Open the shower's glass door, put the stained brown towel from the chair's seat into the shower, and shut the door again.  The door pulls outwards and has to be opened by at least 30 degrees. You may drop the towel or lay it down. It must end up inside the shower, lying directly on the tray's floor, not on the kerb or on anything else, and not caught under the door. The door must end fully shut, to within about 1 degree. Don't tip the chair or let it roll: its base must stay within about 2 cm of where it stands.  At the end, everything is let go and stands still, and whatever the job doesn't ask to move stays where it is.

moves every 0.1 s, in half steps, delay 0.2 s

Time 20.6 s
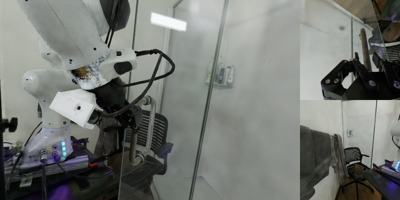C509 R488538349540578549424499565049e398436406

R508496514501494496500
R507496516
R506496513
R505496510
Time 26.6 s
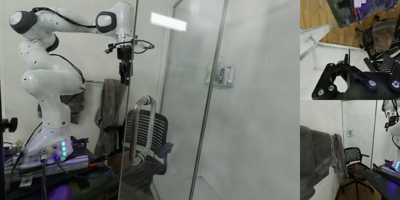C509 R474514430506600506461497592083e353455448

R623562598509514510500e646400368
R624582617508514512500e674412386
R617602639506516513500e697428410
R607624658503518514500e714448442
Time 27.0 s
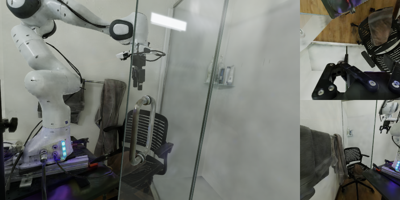C509 R489521446504599511468491594083e368443431

R592644676499518513500e724470476
R574664688496518511500e725494513
R550682696494518510500e717516549
R523696698490518509500e702538582
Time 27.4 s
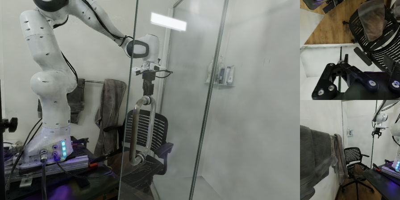C509 R500540473499599514477486596083e395436425

R498708695489518506500e680558610
R500650631490512503500e625550588
R485654621490510498500e602562602
R472660616489510496500e580572613
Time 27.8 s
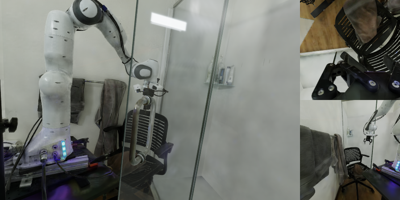C509 R497569505493599511486489598083e420441435

R447680623488512493500e567586630
R421696624488510493500e553600643
R409700610488506491500e535608645
R414688588489504489500e515608637
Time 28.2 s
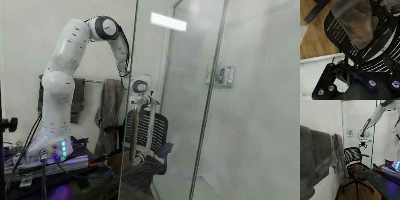C509 R486593524493600506492493599083e431452452

R424666567492504488500e500602620
R439640547492502488500e491590600
R455612532494502489500e484576578
R473582519496500488500e484558556
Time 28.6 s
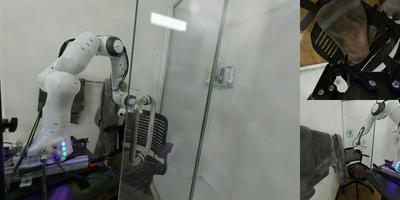C509 R468620537495600501495498600083e433466470

R494552510498500488500e489538534
R511524500499498491500e493518517
R523506496500498494500
R529496492500498494500
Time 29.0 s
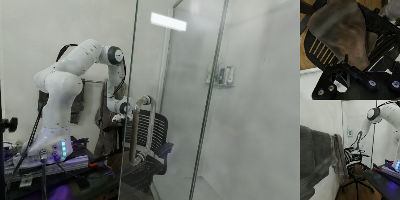C509 R460631540497600499496500600083e431474478

R525494491500498494500
R521494489500498494500
R517496490500496494500
R514496491500496496500
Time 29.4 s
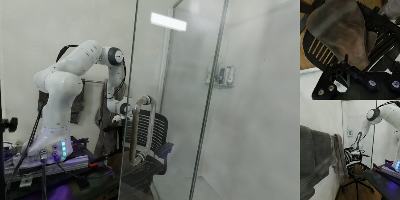C509 R462631541498600500497500600083e431475479

R507496492
R501496492
R498496495
R496496494
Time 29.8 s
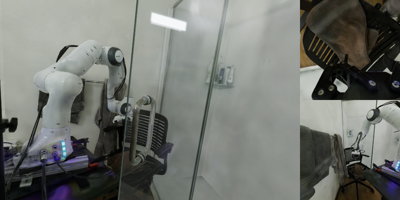C509 R464631540499600500496500600083e431475479

R496496494
R498496495
R500496496
R501494498
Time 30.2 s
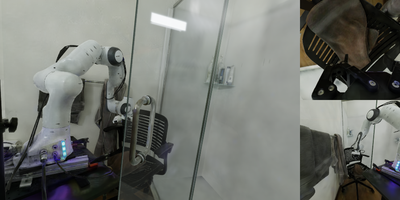C509 R464631540500600500495500600083e431475479

R501494498
R500496500
hold
hold
